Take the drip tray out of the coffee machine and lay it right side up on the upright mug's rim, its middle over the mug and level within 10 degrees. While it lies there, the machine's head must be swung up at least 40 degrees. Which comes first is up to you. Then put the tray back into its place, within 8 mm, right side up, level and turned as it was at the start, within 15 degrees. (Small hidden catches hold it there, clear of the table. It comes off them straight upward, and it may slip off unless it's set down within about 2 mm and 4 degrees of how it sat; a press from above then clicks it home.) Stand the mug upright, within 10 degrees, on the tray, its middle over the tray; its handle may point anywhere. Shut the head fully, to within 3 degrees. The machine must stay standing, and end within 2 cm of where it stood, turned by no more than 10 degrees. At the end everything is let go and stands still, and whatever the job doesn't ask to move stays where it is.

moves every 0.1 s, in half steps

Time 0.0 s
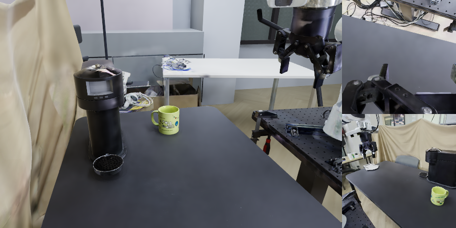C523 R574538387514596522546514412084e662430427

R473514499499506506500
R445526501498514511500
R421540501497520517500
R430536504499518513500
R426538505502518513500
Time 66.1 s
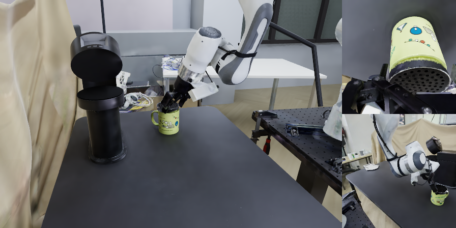C523 R499591472465588532432500427084e590455424

R497500502
R497500502502498499460
R497500502502498499460
R497500502502498499460
hold
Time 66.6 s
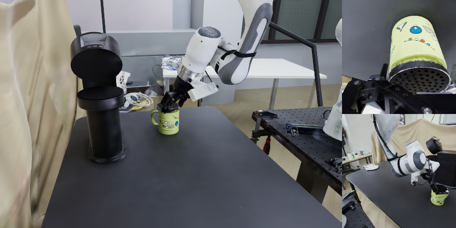C523 R498591472465588532432500427083e590455424

hold
hold
hold
hold
hold
hold
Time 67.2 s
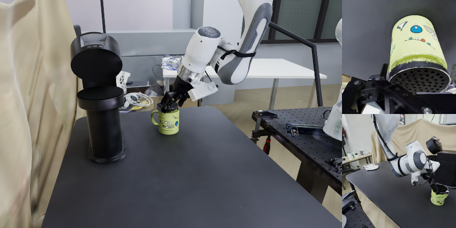C523 R498591472466588532432500426083e590455424

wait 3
R501484497
R499466496
R492460467500498500490
R486454437498496501490
R488456430
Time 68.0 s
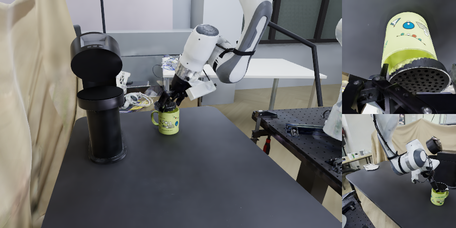C523 R495589469465588532434500425083e591454424

R489462418498494501490
R487470411498494501490
R486474405
R492478428498498501490
R490484426
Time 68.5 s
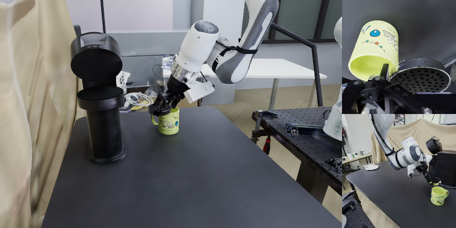C523 R491586453463588530438501421083e593453419

R489488425498498501490
R484494414
R488494430
R484498428498500501490
R480504426498498501490
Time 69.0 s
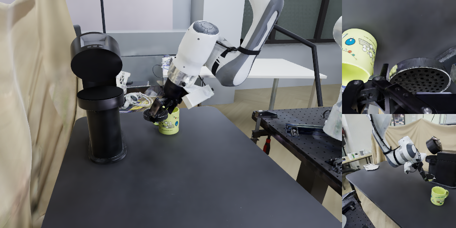C523 R488586440462588528441500419083e593453414

R476508417498498501490
R481510433e495516462
R478512430499500503490e493520459
R477514424499498503490
R472516417
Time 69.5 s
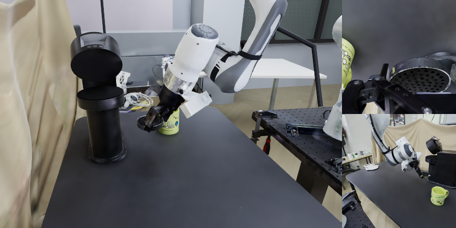C523 R485588427461588526445500416083e593455410

R477512435
R474514431498502501490
R470516428498500501490
R466518419498498501490
R455524417
